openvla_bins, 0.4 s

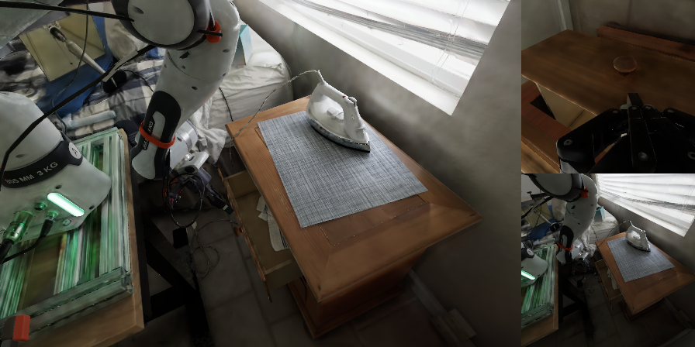R -100 116 811, 65 69 32, -24 -22 95, 0. Camera 815, -12 -67 -74

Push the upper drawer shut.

161 116 135 145 153 96 0
